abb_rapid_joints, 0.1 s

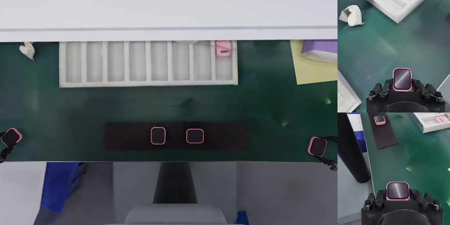R joints 46 -37 -110 99 14 19 -63, 157 -399 51, 17 59 -79, 96 -27 0, 50. L joints 118 -49 -73 -103 -1 10 64, 183 468 52, 32 -34 -88, -73 -68 0, 42. Camera 301 -2 967, -5 2 -100, -1 -100 -2
T_ROB_R: MoveAbsJ [45.8,-36.9,-109.6,99.1,14.5,18.8,-63.5], vmax, fine, tool0;
T_ROB_R: g_MoveTo 50.1;
T_ROB_L: MoveAbsJ [117.5,-48.9,-73.0,-103.0,-0.8,9.8,64.1], vmax, fine, tool0;
T_ROB_L: g_MoveTo 41.6;

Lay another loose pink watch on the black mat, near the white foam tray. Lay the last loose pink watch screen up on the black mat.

T_ROB_R: MoveAbsJ [45.7,-37.0,-109.7,99.7,14.4,18.1,-63.3], vmax, fine, tool0;
T_ROB_R: g_MoveTo 37.0;
T_ROB_L: MoveAbsJ [117.8,-48.9,-72.8,-103.7,-0.6,9.8,64.2], vmax, fine, tool0;
T_ROB_L: g_MoveTo 29.6;
